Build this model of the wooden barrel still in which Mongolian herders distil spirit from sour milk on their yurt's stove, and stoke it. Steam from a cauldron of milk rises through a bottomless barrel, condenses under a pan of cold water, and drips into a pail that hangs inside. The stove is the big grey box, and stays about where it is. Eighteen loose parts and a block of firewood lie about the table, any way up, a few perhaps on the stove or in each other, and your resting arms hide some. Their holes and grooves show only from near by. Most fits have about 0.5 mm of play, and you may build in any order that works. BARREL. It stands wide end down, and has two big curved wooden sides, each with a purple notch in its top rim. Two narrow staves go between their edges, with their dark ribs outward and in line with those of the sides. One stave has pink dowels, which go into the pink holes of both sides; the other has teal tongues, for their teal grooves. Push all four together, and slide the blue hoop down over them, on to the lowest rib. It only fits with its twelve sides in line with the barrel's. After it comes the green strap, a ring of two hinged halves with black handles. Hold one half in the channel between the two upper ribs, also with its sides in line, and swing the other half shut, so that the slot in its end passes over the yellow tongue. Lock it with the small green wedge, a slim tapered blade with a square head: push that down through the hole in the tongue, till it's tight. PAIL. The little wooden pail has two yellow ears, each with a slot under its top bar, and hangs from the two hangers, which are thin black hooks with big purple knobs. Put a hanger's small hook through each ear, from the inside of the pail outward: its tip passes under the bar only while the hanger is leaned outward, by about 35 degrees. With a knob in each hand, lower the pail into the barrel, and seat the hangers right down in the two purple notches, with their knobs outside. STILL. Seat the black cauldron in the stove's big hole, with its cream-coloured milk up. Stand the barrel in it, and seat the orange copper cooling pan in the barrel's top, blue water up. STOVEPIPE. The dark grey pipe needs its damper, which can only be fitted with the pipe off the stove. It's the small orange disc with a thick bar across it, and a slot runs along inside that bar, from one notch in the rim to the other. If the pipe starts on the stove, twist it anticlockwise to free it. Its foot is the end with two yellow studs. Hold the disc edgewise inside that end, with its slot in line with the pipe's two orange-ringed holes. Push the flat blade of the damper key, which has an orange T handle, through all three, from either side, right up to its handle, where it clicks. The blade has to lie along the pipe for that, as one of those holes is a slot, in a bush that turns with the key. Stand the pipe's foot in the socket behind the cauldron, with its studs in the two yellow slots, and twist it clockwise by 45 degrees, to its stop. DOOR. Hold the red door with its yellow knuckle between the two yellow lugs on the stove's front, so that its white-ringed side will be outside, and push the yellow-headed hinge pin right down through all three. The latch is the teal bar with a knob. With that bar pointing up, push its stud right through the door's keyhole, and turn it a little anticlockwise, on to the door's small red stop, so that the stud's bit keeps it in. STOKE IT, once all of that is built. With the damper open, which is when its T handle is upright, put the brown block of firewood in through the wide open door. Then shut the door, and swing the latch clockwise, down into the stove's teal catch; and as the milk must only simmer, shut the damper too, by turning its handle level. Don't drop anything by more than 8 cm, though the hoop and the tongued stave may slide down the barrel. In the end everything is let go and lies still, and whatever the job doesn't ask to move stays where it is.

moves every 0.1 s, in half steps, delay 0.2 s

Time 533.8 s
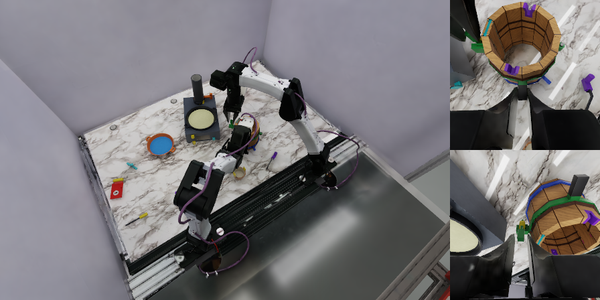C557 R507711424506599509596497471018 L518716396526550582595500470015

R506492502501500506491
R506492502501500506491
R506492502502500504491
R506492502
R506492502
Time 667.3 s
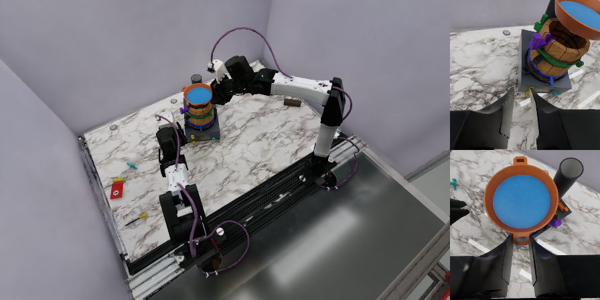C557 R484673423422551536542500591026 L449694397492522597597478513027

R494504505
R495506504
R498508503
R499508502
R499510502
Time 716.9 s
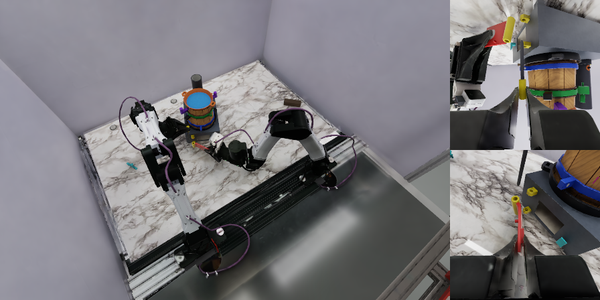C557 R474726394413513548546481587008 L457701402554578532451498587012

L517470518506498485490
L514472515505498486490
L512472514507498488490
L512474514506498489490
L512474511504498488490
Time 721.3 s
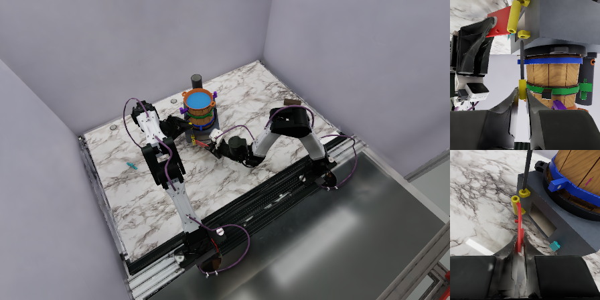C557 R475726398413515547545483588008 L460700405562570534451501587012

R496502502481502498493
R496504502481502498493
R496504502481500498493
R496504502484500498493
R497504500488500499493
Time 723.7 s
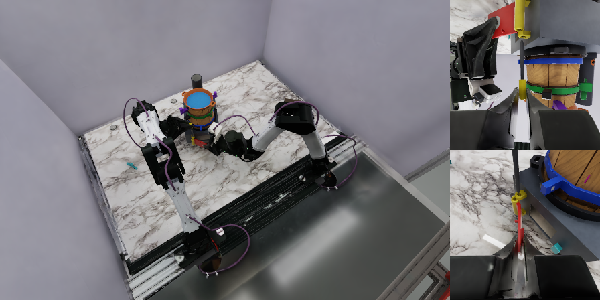C557 R473726400413523545545498589008 L460700405562570534451501587012

R507500510
R507500510
R507500510
R508500513
R509500512
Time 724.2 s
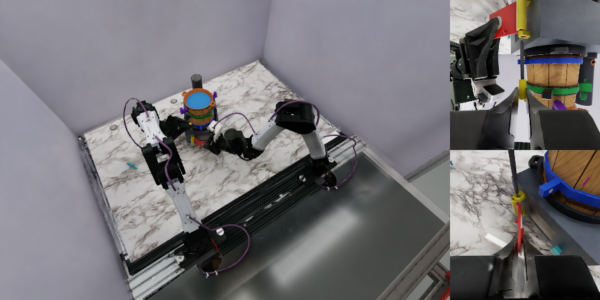C557 R473726400413524543545500590008 L460700405562570534451501587012

R507500510
R507500508
R508500506
R508500503
R508500503
R508500503
R508500503
R508500503
R508502503
R508502503
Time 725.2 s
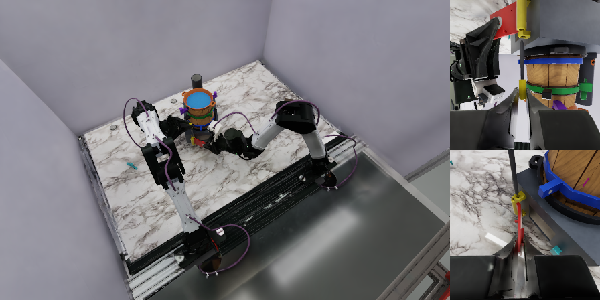C557 R473725400413525543544500590008 L460700405562570534451501587012

R505502504
R505502504
R505502504
R503502502
R503502502
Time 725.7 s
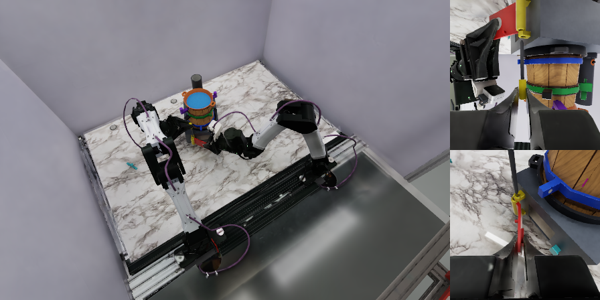C557 R473725400413526543544500590008 L460700405562570534451501587012

R503502502
R503502502
R503502502
R503502502
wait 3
R503502502
R502502504
R502502504
R504502505
R504502505
R504502505
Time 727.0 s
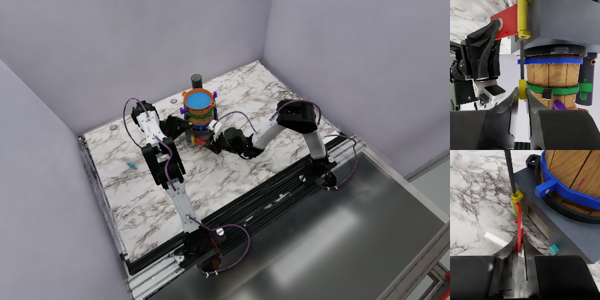C557 R473725401414526544545500589008 L460700405562570534451501587012

R502502504499500502493
hold
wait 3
R501500498
hold
R500500497
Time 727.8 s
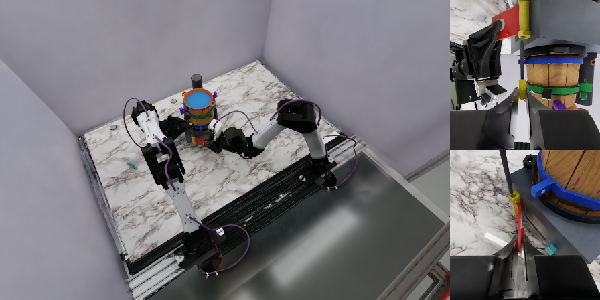C557 R474725402414526544546500589008 L460700405562570534451501587012

R498500496
R498500496
R498500496
R498500496
R498500496
R498500496
R498500496
R498500496
R498500496
R498500496
R498500496
hold
hold
hold
R497500498500498500493
hold
hold
hold
hold
hold
hold
hold
R498500496
hold
hold
R498500499
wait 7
R497500498
R496500495
R496500495
R495500494
R495500494
R495500494
R495500494
R495500494
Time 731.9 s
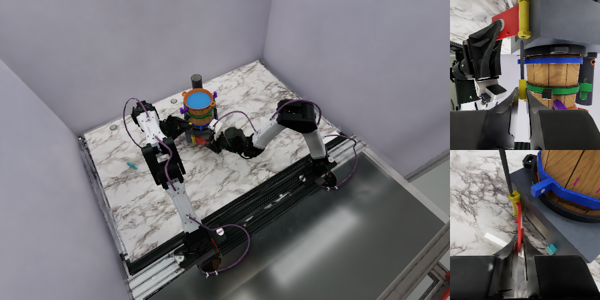C557 R474725402414526544546500589008 L460699405562570534451501587012

R496500495
hold
hold
hold
hold
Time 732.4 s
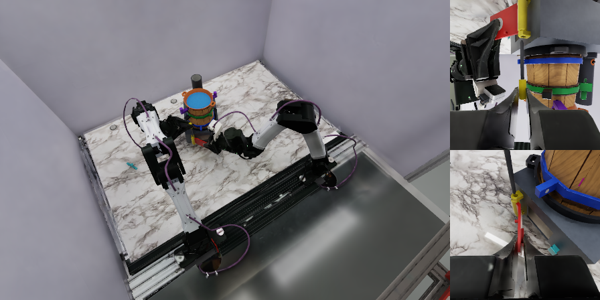C557 R473725401414526544545500589008 L460699405562570534451501587012

R502500501 L499502502500504500490
R503500502 L497502500502508501490
R504500505 L498504499499508502490
R504500505 L500518497497506500490
R504500505 L500530493492504497490
R504500505 L501536496492504497490
R504500505 L501536496492504497490
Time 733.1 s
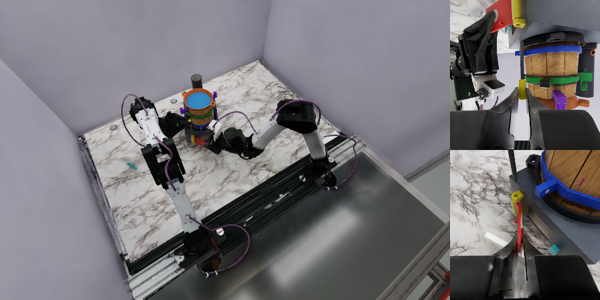C557 R473725401414526544545500589008 L460695406562570536453497588012

R504500505 L500534497492504497490
R504500505 L500530497492502497490
R505500504 L500518497
R505500504 L498504499
hold
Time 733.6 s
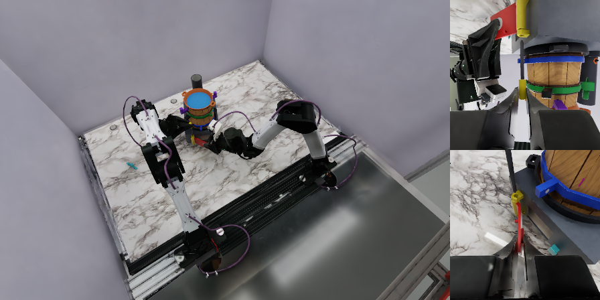C557 R473725401414526544545500589008 L460699405563570532454500589012

hold
hold
hold
hold
hold
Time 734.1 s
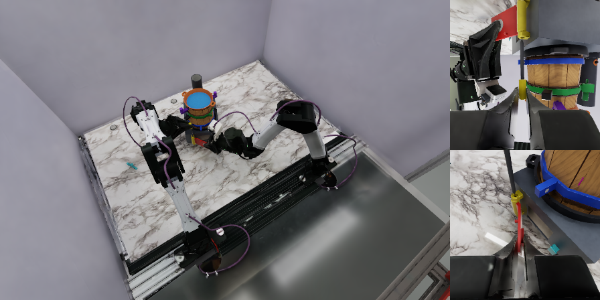C557 R473725401414525544545500589008 L460700405563570532454501589012

hold
L500500500
L500502500
L500504500
L502504501
L503506500
L503506500
L503508500
L504510501
L504510501
L503510502
L503510502
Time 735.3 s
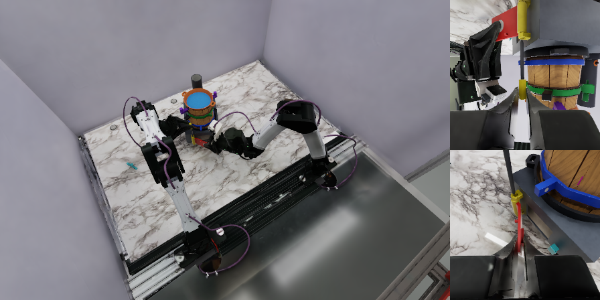C557 R474725401414525544545500589008 L460700405564570532454501589012

L503510502
L503512502
L503512502
L503512502
L504510501
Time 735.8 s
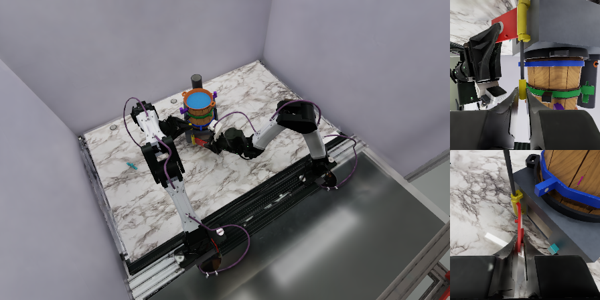C557 R474725401414525544545500589008 L460701405563570532454501589012

L504510501
L504508501
L504506501
L504504501
hold
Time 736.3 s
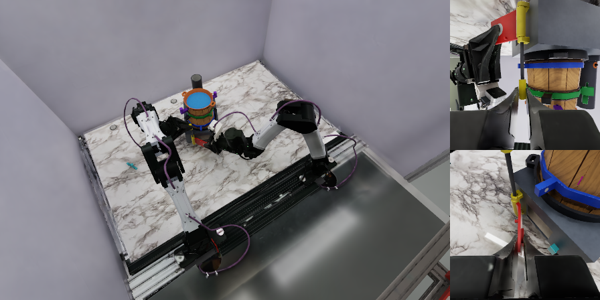C557 R474725401414525544545500589008 L460702405563570532454500589012

hold
hold
hold
hold
L501500498
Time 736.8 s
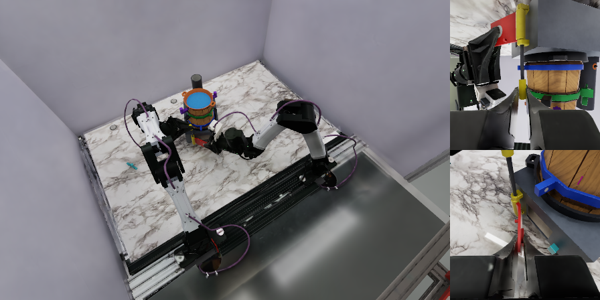C557 R474725401414525544545500589008 L460703405563570532454501589012

L501504498
L501506498502502501490
L501506498
L501506498
L501510498500504503490
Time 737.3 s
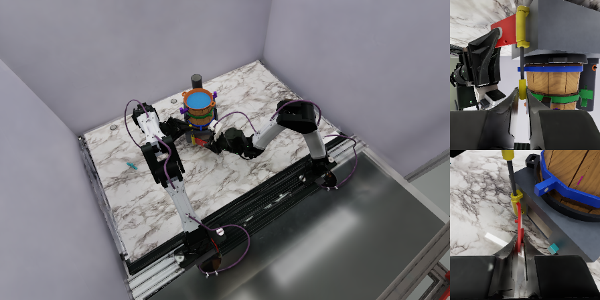C557 R474725401414525544545500589008 L460703405563570532454501589012

L501508498
L501508498
L501508498
L500508500
L500508500
L500508500
L500508500
L500508500
L500508500
L500506500
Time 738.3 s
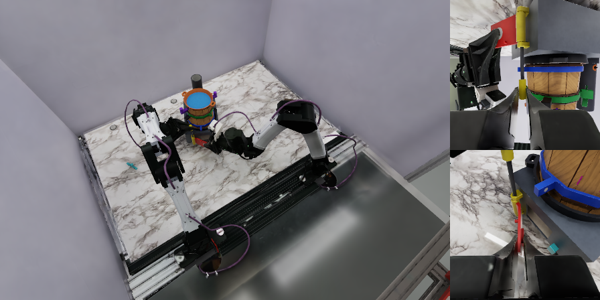C557 R474725401414525544545500589008 L460704405563570532454500589012

L500506500
L500506500
L500506500
L500506500
L497506500
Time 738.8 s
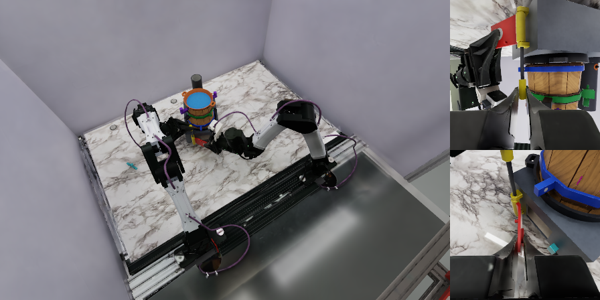C557 R474725401414525544545500589008 L460704405563570532455499589012

L498506499
L500514500
L500520500
L500526500
L500534500
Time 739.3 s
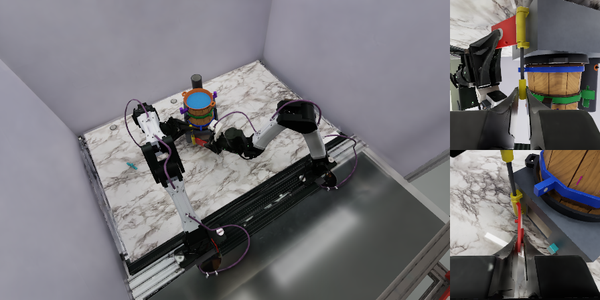C557 R474725401414526544545500589008 L460704405563571532455500589012

L500540500
L500544500
L501548498
L501554498
L498558499495502506490
L497562498494502508490
L495560496493502510490
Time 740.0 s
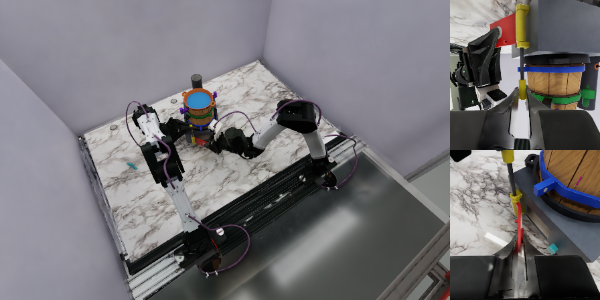C557 R474725401414526544545500589008 L460704405566567534455500589012

L495560496493500510490
L495560496493500510490
L495560496493500510490
L494560495492500511490
L494560495492500511490
L494560495492500511490
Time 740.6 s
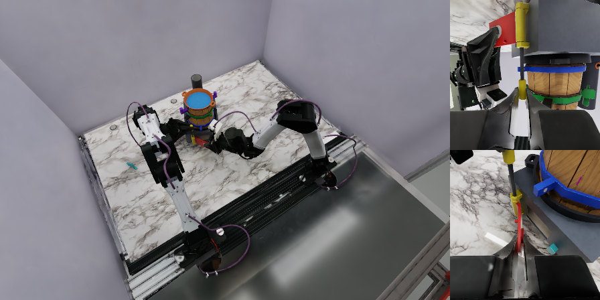C557 R474725401414526544545500589008 L461704406567566534455500589011

L494560495492500511490
L494560495490500513490
L494560495490500513490
L494560495490500513490
L494560495490500513490
L494560495490500513490
L500500500500500500490
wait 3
L497502500501502498490
R499500502 L497500500502502497490
L496500499504502495490
L494502498503502492490
R497500500 L494504498503502492490
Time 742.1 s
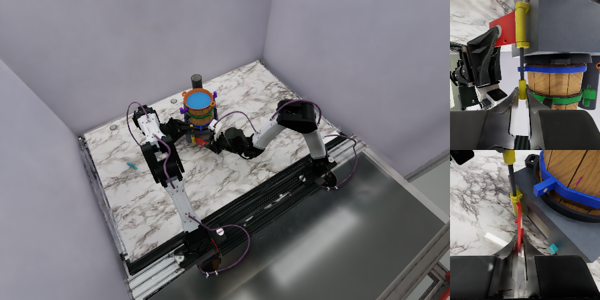C557 R474725401414525544545500589008 L461704406568566534455500590012

R498500503 L497506500503502492490
R498500503 L498508499
L497512500
L498514499
L499518502
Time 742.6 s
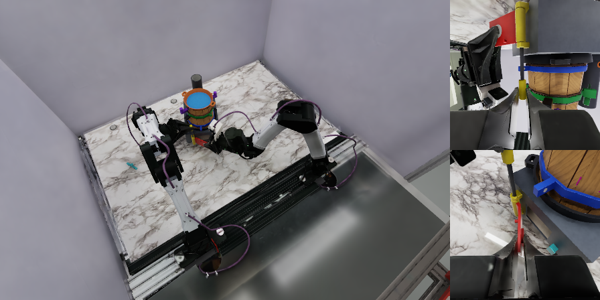C557 R474725401414525544545500589008 L460704405570563534457499590012

L499516502
L499516502
L498510499
L498496499
L500488497
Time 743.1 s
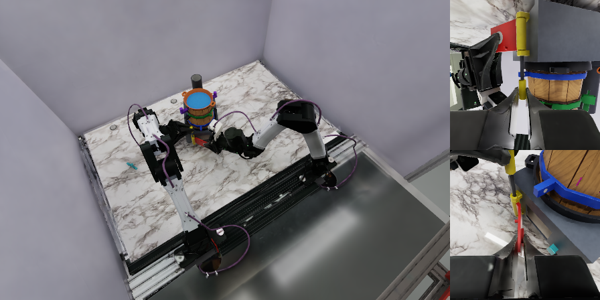C557 R474725401414526544545500589008 L460707406569564532457501590012

L501488498
L501486498
L503482500
L503480500
L503478500
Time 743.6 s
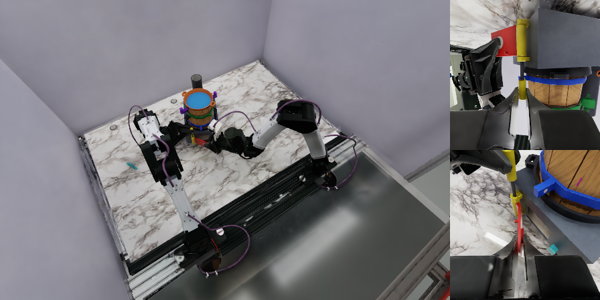C557 R474725401414526544545500589008 L460709406569564532457500590012

L504480501
L504480501
L504480501
L503486500
L501494498503500492490
L500504500503500492490
L500514500504500491490
L500520500503500492490
